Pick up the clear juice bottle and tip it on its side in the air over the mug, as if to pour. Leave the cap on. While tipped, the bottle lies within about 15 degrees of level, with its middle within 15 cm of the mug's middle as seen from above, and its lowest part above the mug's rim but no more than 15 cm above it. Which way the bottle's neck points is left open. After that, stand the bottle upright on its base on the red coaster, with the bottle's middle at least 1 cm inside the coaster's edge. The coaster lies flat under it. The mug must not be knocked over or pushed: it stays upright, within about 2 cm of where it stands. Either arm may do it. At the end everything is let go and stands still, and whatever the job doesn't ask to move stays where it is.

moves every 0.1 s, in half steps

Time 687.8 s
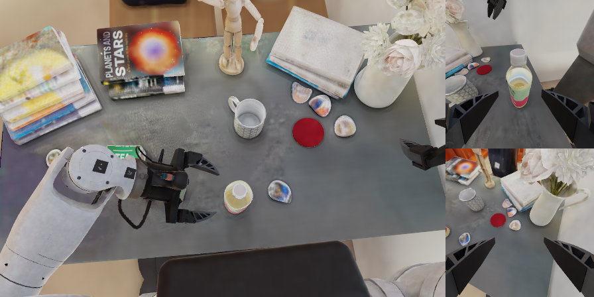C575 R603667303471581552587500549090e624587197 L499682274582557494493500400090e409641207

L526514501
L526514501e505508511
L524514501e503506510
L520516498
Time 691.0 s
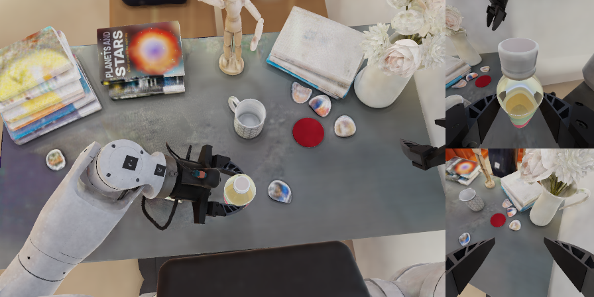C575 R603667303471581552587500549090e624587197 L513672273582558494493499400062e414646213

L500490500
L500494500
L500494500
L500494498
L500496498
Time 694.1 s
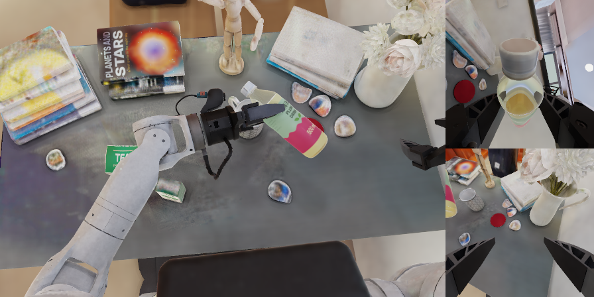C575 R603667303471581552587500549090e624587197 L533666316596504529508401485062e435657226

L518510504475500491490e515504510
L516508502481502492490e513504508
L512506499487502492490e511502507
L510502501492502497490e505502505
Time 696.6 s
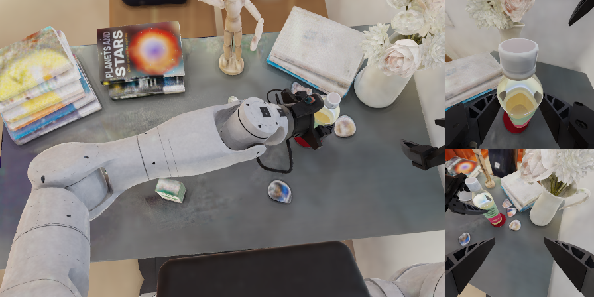C575 R603667303471581552587500549090e624587197 L563686322574558535545497411062e440636271

L499496512510502503490e501490508
L499498506
L497500506
L497498506
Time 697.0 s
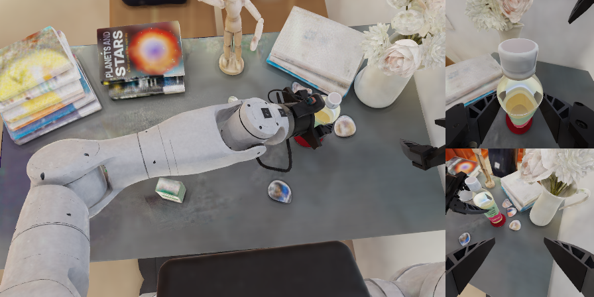C575 R603667303471581552587500549090e624587197 L563686323574558535544499410062e440635272

L497498506
L499498506
L500498504
hold
hold
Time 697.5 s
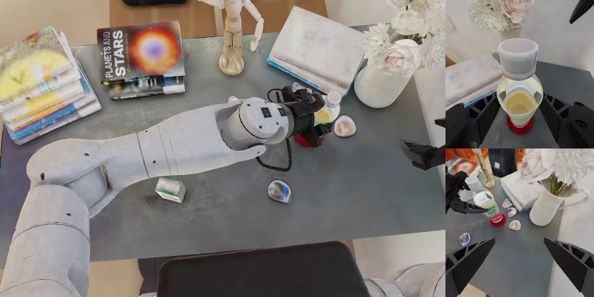C575 R603667303471581552587500549090e624587197 L563685323574557536544500410062e440635272

hold
L500504500
L500508500
L498512498
L501514494
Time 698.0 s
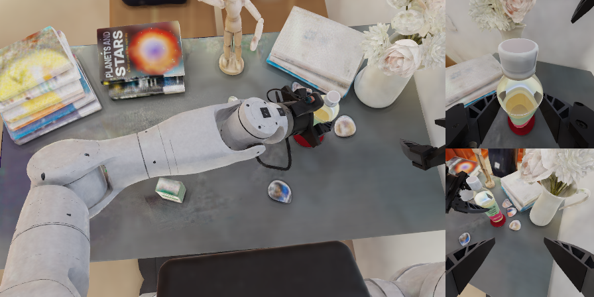C575 R603667303471581552587500549090e624587197 L562686324574557537544500410062e440635271

L501514494
L501514494
L501514494
L501514494
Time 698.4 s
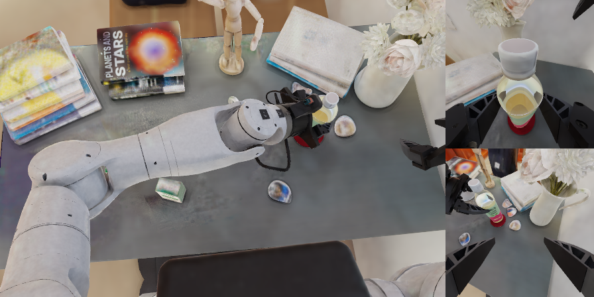C575 R603667303471581552587500549090e624587197 L562688324574557537544500410062e440636271

L501514494
L501514494
L501512494
L503508494500500502529
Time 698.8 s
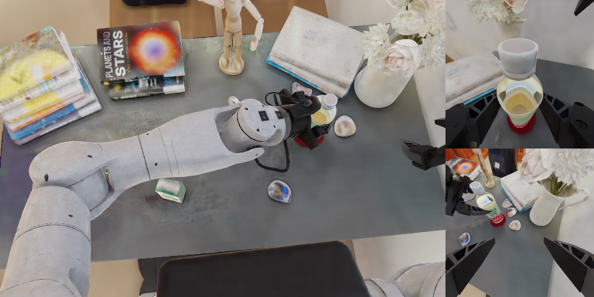C575 R603667303471581552587500549090e624587197 L562690324573557537545500411064e440636271

L503506494500500500529
L501506494498500500523
L499508494498500502505
L499508496
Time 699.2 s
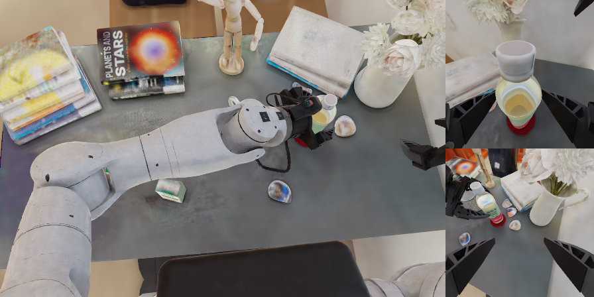C575 R603667303471581552587500549090e624587197 L562689323573557537545500411089e441636271

L499506496
L498504498
hold
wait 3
L490496497e488498499
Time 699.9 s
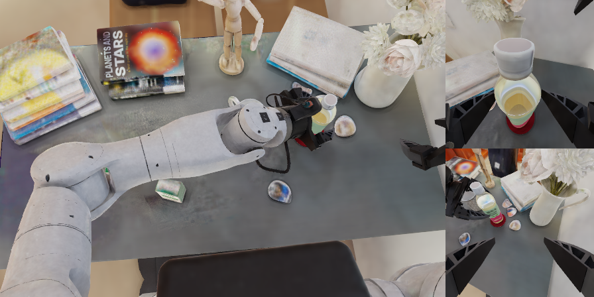C575 R603667303471581552587500549090e624587197 L562690323573557537545500411089e439636270

L465484488e461492491
L434466476e430484481
L415452469e411476473
L414446465e409470467
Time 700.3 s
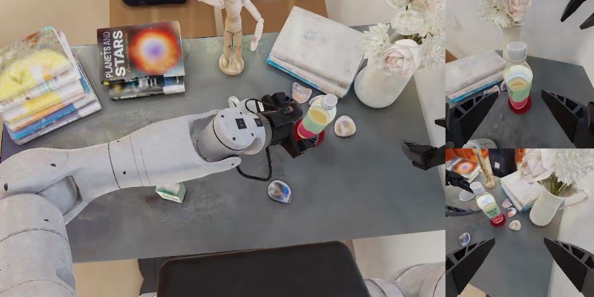C575 R603667303471581552587500549090e624587197 L549683316573558536544500410089e427633266

L427450467e424472466
L452466478e451480476
L479484493e479490489
L494494501
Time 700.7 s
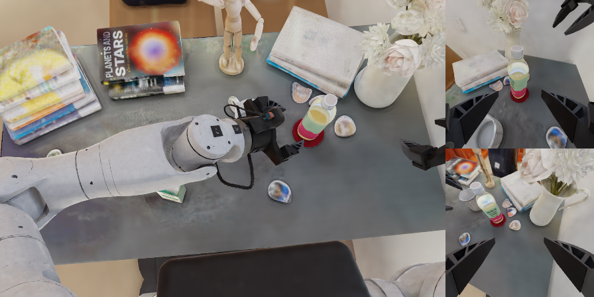C575 R603667303471581552587500549090e624587197 L541678312573558536545500411089e418630262

L500494504
L501494504
L502496502
hold
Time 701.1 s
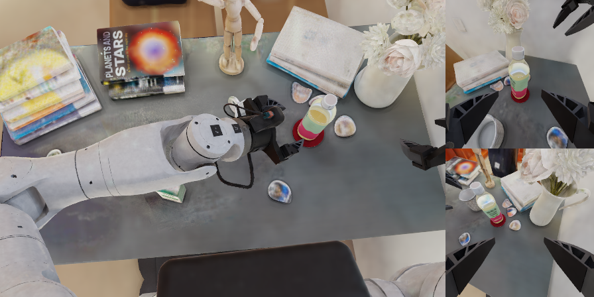C575 R603667303471581552587500549090e624587197 L541678312573557537545500411089e418630262

hold
hold
hold
hold
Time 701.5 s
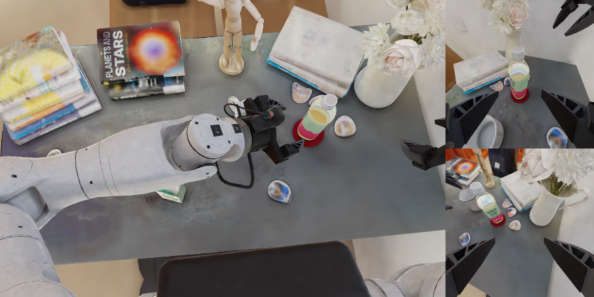C575 R603667303471581552587500549090e624587197 L541678312573557537545500411089e418630262

hold
hold
hold
hold
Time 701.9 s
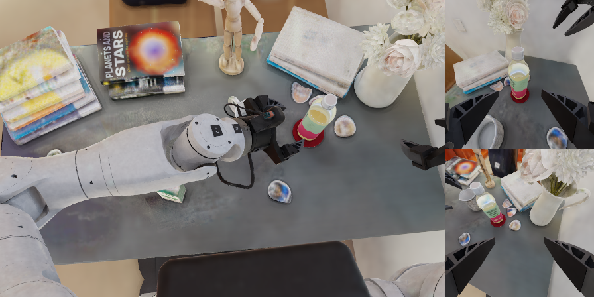C575 R603667303471581552587500549090e624587197 L541678312573557537545500411089e418630262

hold
hold
hold
hold
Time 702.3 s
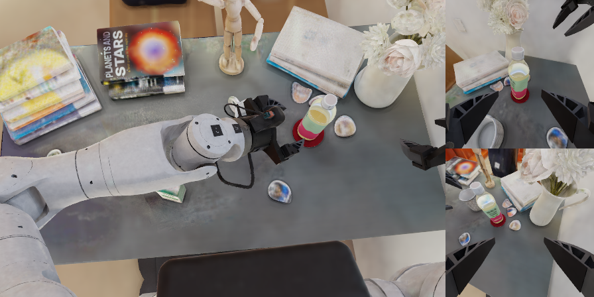C575 R603667303471581552587500549090e624587197 L541678312573557537545500411089e418630262

done
